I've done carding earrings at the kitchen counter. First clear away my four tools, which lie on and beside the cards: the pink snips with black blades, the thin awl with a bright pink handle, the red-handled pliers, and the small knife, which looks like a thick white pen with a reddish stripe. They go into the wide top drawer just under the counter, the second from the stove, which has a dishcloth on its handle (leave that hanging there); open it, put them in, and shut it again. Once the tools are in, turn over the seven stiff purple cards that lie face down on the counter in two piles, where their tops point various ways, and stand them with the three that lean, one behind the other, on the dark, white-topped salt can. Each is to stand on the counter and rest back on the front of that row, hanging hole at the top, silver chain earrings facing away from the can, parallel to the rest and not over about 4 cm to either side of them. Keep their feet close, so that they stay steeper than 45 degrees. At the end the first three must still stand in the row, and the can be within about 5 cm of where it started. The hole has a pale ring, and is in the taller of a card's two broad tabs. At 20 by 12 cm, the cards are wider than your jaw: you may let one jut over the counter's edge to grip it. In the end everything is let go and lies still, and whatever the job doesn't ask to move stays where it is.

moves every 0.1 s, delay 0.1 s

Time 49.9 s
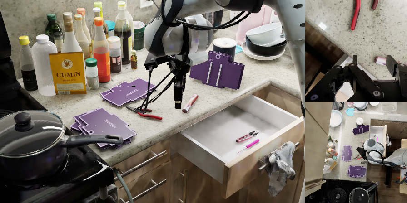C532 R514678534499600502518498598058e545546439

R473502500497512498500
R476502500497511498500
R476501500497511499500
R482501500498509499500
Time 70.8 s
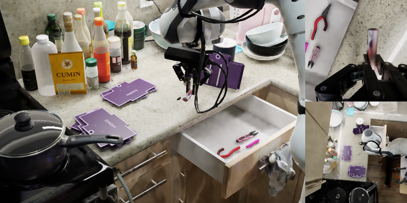C532 R529677550500600500410500544018e554550451

R500502501
R499501501
R499501502
R499501502
R499501502
R499501502
R499501502
R499501502
R514501502500494500490
R528502502500489500490
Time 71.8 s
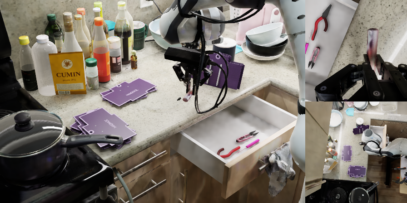C532 R529677550500600500410500543018e554550451

R542502502500484500490
R550502501500481501490
R552500501500480501490
R549498499501480502490
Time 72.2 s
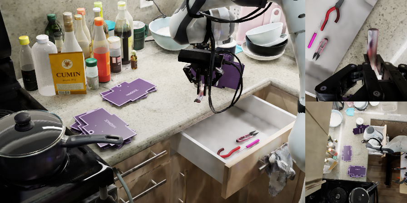C532 R542679551502600499405502530018e558549452

R546497498501479502490
R544497497501479503490
R543497497501479503490
R543497498502479503490
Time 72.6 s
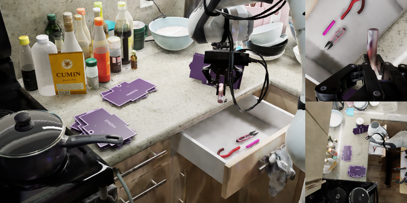C532 R557679551502600498401502512018e563548453

R543497498502478502490
R543498498502478502490
R543498498501478502490
R543498499501479503490
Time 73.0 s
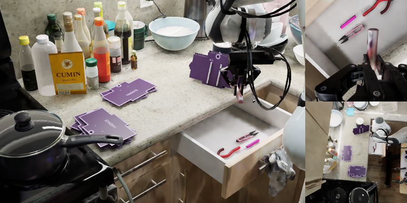C532 R572680551502600498400502493018e569547454

R541499499502479503490
R540500500502479502490
R535502500502479502490
R531504500502479502490
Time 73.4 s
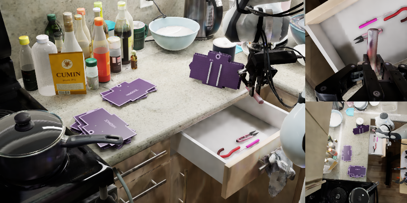C532 R585680550502600498403501475018e574547455

R527511501502478502490
R526517501502478502490
R518529502502479502490
R511539504502479502490
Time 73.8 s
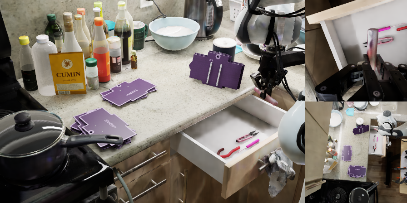C532 R594683549501600498410500457018e578548457

R503547505502479501490
R498552505502479501490
R497551507502484501490
R499549508502490501490
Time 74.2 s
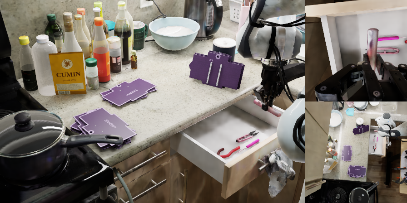C532 R594697548501600498419499441018e580553462

R501544510502494501490
R502539512502496502490
R502532513503497502490
R502527513503498502490
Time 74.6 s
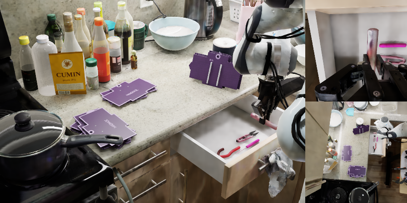C532 R594708547502600497421500438018e580560467

R502523512503498502490
R501520511502498502490
R500517511502498503490
R500515511503498503490
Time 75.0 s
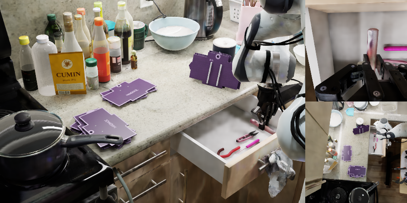C532 R594713548502600497421500438018e580564470

R500514511503498503490
R500513510503498503490
R500514509502498502490
R500512509502499502490
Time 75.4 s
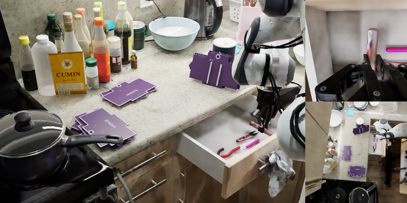C532 R594716548502600498422500438018e581566471

R500509509502499502490
R500507510503499502490
R500505510503499502490
R500505509503499503490
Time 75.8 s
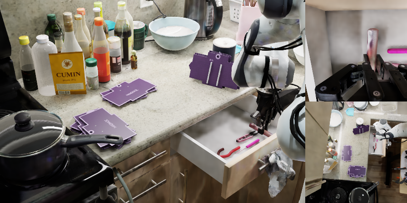C532 R594717548502600498422500438018e581567472

R499504508502499503490
R500504507502499503490
R500503505
R500502503
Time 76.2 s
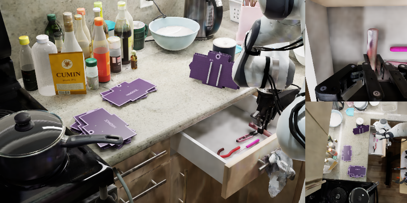C532 R594718550500600500422500437018e582568472

hold
hold
hold
hold
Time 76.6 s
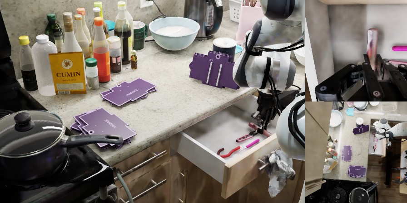C532 R594719551499600500422499437018e583569473

hold
hold
R500499499500500499514
R500498499500500499514
R500498499500500499514
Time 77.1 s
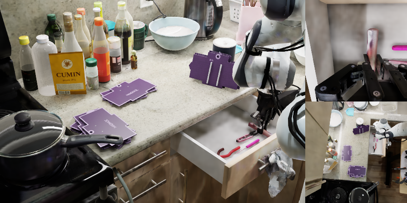C532 R594719551499600500422499437026e583569473

R500498499500500499506
R500475499
R500451498
R501438497
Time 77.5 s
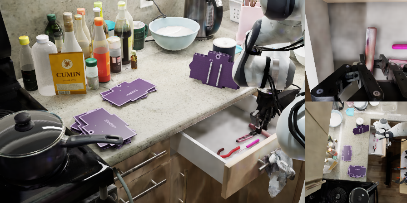C532 R594716553499600502422501437032e582566471

R501432491
R501434486497500500500
R502439483496500499500
R503458482496523499500
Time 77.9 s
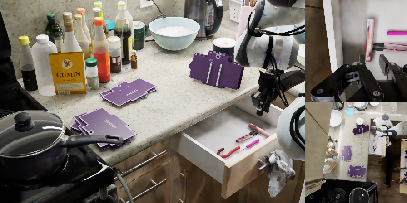C532 R593697555498600503423500437032e581557465

R503475483496547499500
R502490483496565499500
R499498485496573500500
R499500487497576500500
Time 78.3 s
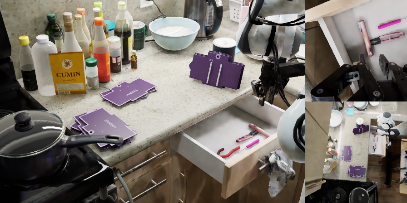C532 R594691553499600502401500484032e578552461

R500500490497578500500
R501500492497579500500
R501501492497579500500
R501502493497579500500
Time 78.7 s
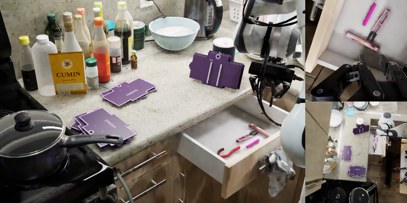C532 R594690552500600503420498559032e572553461

R501502493497579500500
R501503494497556500500
R501502494497533500500
R499502481496523500500
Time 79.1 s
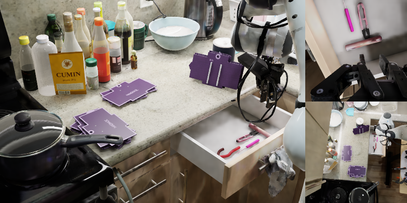C532 R594691552500600503468498595032e567554460

R498502468495522500500
R496501455494524499493
R493499447494524499493
R491495444495525500493e497474473
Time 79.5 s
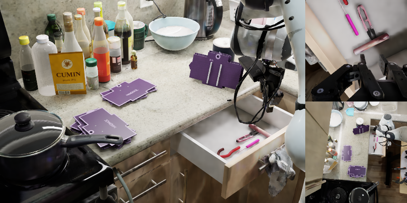C532 R594693544502600498489502599024e564552458

R491493443496525500500e500472471
R492491443497525500494
R493491442497525500500
R493491442497525500494
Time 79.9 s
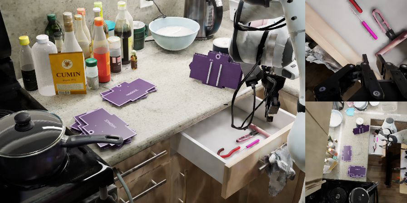C532 R592693530502600494512506599019e562548453

R492492443497525500500
R492492444497525500494
R491493445497525500500
R491493445497526500493
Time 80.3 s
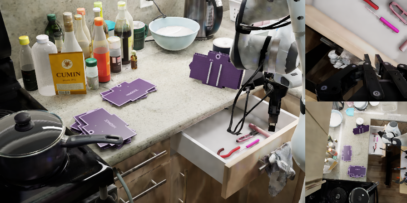C532 R591693515502599490535509593011e562542446

R491493446497526500500
R491493446497525500495
R491493447497525500500
R490495450497525500495
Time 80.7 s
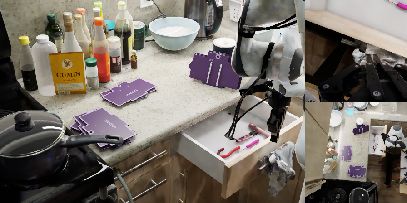C532 R589693501500599486556511582006e563538440

R490497453497525500500
R490503459498522500500
R491508464499519500500
R491519473500513501500
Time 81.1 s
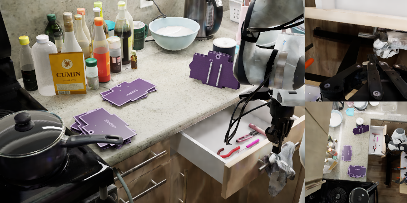C532 R587694488498599483572513568003e564536436

R491527480500508501500
R492537488500504500490
R497544493
R498541501
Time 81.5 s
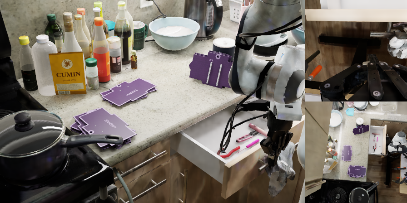C532 R583702483495599484577514562001e561539440

R497535509
R495524515
R494516517
R493509516
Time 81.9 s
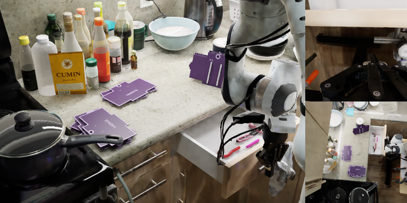C532 R582710484497599483577513563001e556545447

R493505514
R490503516
R486502518
R479503523
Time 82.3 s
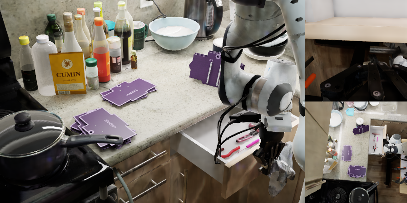C532 R581711488498599485576512564001e555547448

R472503530
R465503539
R460502545
R467502536
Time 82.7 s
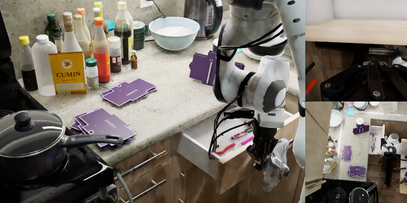C532 R575711495497599485577512563001e553549449

R468502536
R468503536499501502500
R476502527
R474502531501502503500
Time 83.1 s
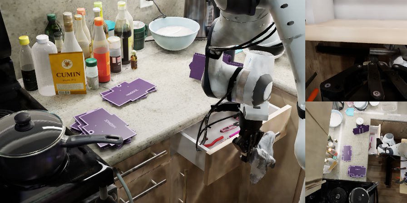C532 R567711504496599486576512564001e550551450

R470503535503502504500
R475503529502502504500
R470503535505503507500
R466504539508504509500
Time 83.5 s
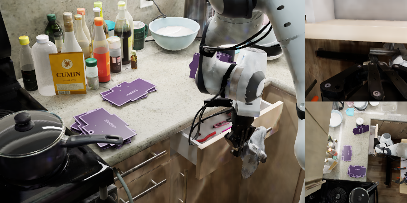C532 R562711511493599489576512564001e549553452

R472504532507503508500
R470504536510503510500
R468505539513502512500
R474504532511502510500
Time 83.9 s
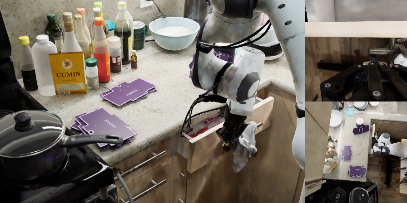C532 R556712518486599497577512562001e550555454

R473504533512502512500e521508519
R474503533513502512500e523509519
R478502529511501511500
R479502529512501511500
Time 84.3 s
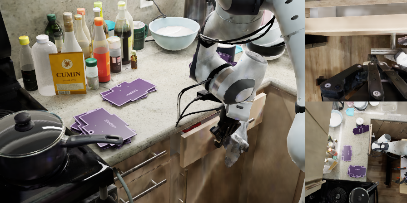C532 R549713525476596511578513562001e555556458

R480501528512502511500
R481501527512502511500
R482501525512501511500
R483501524511501510500
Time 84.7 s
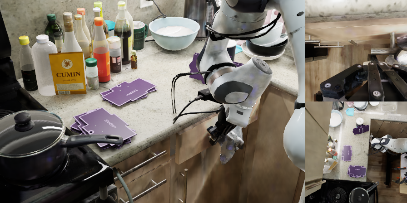C532 R546714529468592522578512562001e559558461

R483500523511501511500
R485499521509500510500
R485498520509500510500
R485498521509500510500
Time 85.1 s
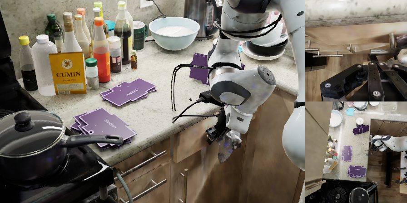C532 R544715531463588530578512562001e560559463

R485497520507500508500
R486496519505500507500
R488496518504500505500
R489495516503500505500
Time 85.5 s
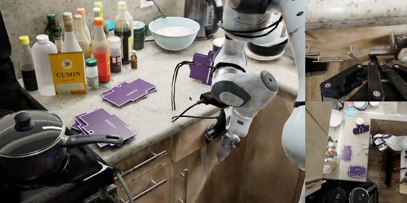C532 R543716533461586533578512562001e561560463

R490495515503500505500
R490495515503500505500
R490495515503500505500
R491495514503500504500
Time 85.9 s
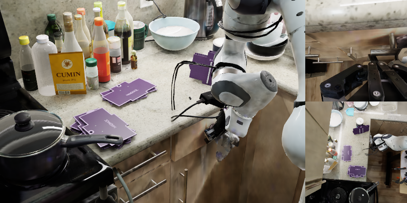C532 R542716534459585533577513562001e561560464

R493495511502500503500
R497495507
R499496504
R501498501
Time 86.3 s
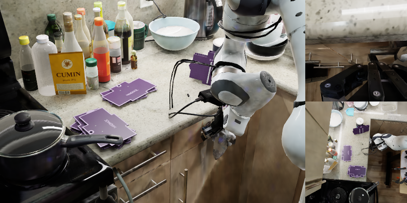C532 R540715537457583535577514562001e561561464

R502498499
R502498499
R502498499
R502498499
R501498499
R501498499
R500498498
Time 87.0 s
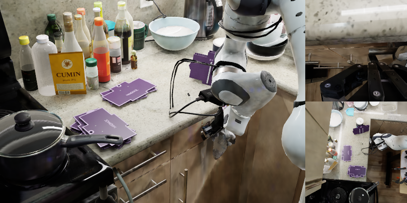C532 R540715537457583535577514562001e562560463

R500499498
R500499498
R507491490
R514484481
R515465474501492497500
R514449469502484495500
R511440463502477493500
R509437460502475492500
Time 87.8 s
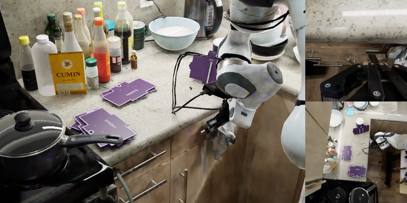C532 R543702535456583534570509571001e565551457

R502439462501475492500
R495441466500476491500
R480451473500476491500
R467460477500476491500
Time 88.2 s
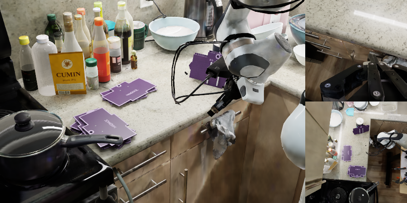C532 R542682531454585526549500587001e569539444

R461478477500475491514
R462492476500475490508
R463504474500476490511
R463510474500476490500
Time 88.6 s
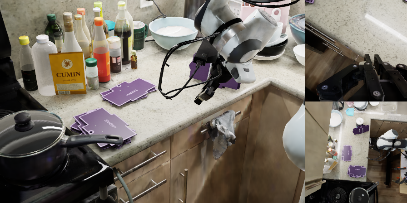C532 R529672528455588518525493597009e568535436

R461512475500476490513
R459512477501475490508
R457511479501475490513
R456511481502476490507
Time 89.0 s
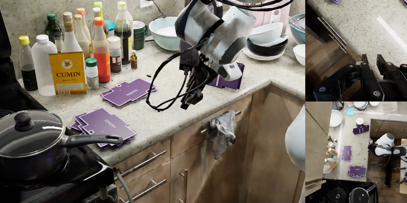C532 R517672522459591510498488599024e565535434

R456512483502476490511
R456514483502476490507
R456516484501476490511
R455517485501475490507
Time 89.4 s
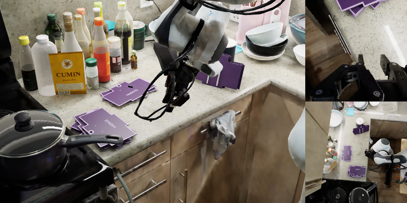C532 R504671517465594504472485595038e561535433

R455518486502475490511
R455518486502476490506
R455518486502476490511
R454518486502476489507
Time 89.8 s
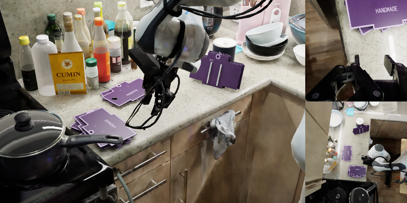C532 R490671513471596500447484583049e556537434

R454518487502475489514
R454518487503475489508
R455518488503475489513
R455519488503475489506
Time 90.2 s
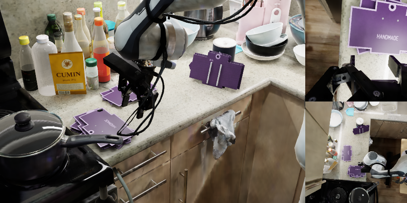C532 R477671508480598497426486566064e551540434

R455519488503475489511
R454519488504475489506
R454519489504474489512
R454520489504473489507
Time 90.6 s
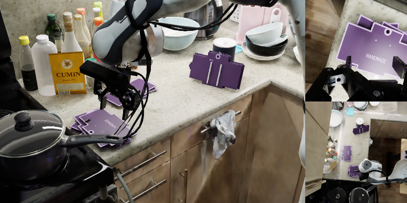C532 R464670504488599498412491546077e544544434

R467520493503480491505
R469521494502481492506
R472520494502482492506
R473519494502482492500
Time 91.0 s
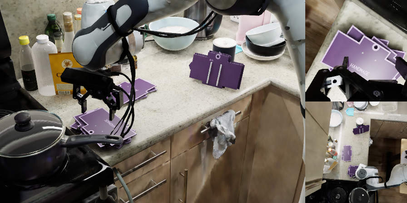C532 R454670502494600499404495529089e538548435

R478519494502486493500
R485520495502467495500
R492520496501448496500
R496519497501432497500
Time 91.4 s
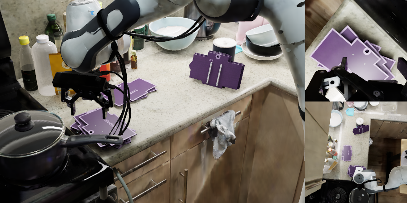C532 R449671501497600501400497501089e536550436

R499518498500425497500
R499518498500422497500
R498518497500421497500
R497518496500421497500
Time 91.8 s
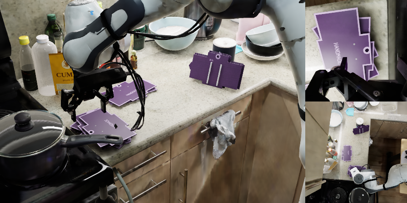C532 R450671501498600500427499432089e538551439

R496519496500420497500
R496519495500420498500
R496519495500420498500e504515523
R496519495499420498500e505515523
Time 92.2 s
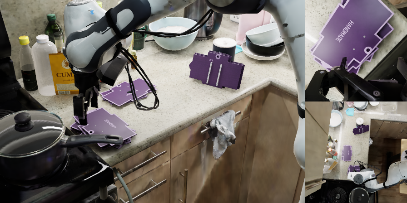C532 R450671501499600501498501400089e541552443

R496518496499420498500
R495524496499443498500
R494528495499466499500
R494531494499484499500
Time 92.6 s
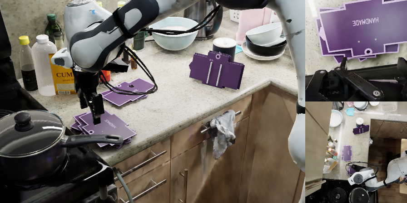C532 R451672502499600501557501418089e543553447

R492531493499491499500
R491530494499494500500
R490529495499496500500
R490529496499496501500
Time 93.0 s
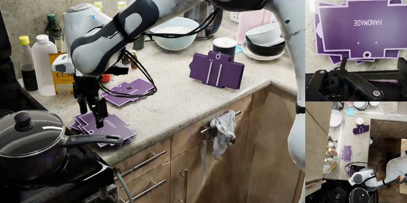C532 R452675501501600500561499420089e543554448

R490528496500497501500
R490525496500497501500
R491523496500497501500
R491520496
